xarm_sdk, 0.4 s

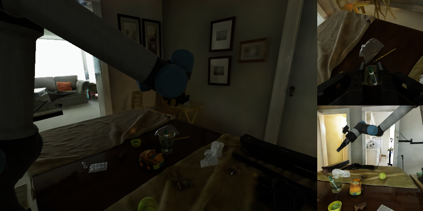R 646 43 293, 46 57 -68, 62 -75 -22, 23. Camera 121 -455 477, 63 73 -26, 75 -66 -2
arm.set_servo_cartesian([646.0, 43.0, 293.1, -161.9, -44.4, 26.5])
arm.set_gripper_position(231)

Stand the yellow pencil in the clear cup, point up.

arm.set_servo_cartesian([685.2, 63.6, 224.7, -160.9, -29.3, 14.8])
